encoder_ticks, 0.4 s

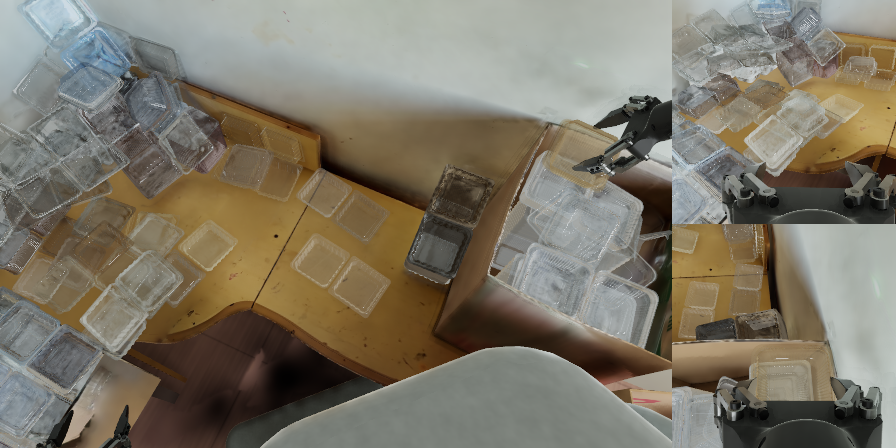R joints -33 -39 -8 96 66 -27 -61, 374 -533 434, 40 18 -90, 61 -78 11, 84. L joints 116 -70 -72 -136 -24 33 32, 302 327 221, 80 -23 -56, -27 -96 1, 89. Camera 99 -9 1080, 40 -15 -90, -35 -94 0
1668,1607,1961,3146,2797,1737,1356,84,3366,1256,1230,498,1771,2423,2408,89

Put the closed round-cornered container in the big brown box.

1637,1587,1945,3154,2833,1774,1382,83,3366,1256,1230,498,1771,2423,2408,89
